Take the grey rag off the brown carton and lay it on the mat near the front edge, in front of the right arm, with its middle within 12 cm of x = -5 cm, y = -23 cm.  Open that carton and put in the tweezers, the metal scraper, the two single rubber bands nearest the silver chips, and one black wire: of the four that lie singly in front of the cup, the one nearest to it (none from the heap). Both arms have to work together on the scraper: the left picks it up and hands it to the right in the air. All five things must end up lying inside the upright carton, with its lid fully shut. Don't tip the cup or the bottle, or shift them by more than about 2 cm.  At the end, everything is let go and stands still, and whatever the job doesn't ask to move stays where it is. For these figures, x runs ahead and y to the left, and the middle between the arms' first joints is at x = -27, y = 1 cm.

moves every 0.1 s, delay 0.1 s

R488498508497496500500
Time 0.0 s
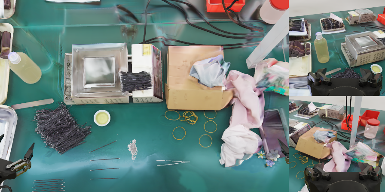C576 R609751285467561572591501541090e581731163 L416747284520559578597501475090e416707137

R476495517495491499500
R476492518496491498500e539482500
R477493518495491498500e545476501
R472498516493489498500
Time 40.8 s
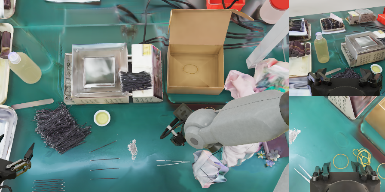C576 R536795291492599507571500571054e588642286 L416747284520559578597501475090e416707137

R500506500
R500507501
R500507501
R500505501
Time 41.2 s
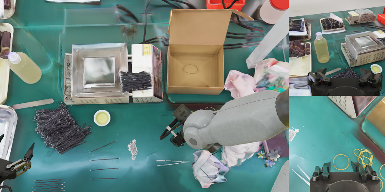C576 R536797291492599507571500571054e587645287 L416747284520559578597501475090e416707137

R500504501
R500504500
R500505500
R500505500
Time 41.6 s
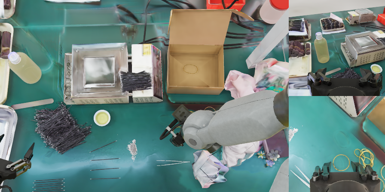C576 R536799291492599507571500571054e587646288 L416747284520559578597501475090e416707137

R500503501500500500480
R500501500500500500480
R502501501500500500486
R503501501500500499492
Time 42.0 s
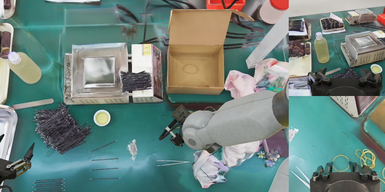C576 R535799291492599507571501571043e587646288 L416747284520559578597501475090e416707137

R503501501500500499492
R503501501500500499492
R503501501
R503501501
R503501501
R503501501
R503501501
R503501501
R503501501
R503501501
R503501501
R503501501
R503501501
R503501501
R503501501
R504495504
R505488507
R509477518502500500490
R513469526503500500490
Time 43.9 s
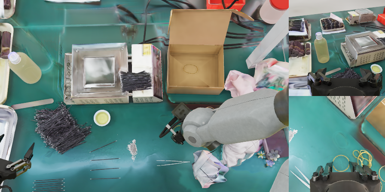C576 R537795294492599507570500571043e588641286 L416747284520559578597501475090e416707137

R516462535505500500490
R517459538505500500490
R518459539504501500490e517472477
R519460542505501500490e514474478
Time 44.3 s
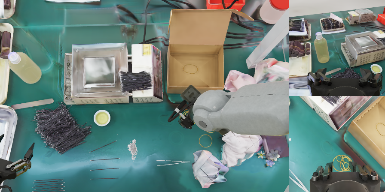C576 R543780307493599511570497572043e593631279 L416747284520559578597501475090e416707137

R517470541505501500490
R517481537504501499490
R517487534503501499490
R517494534503500500490
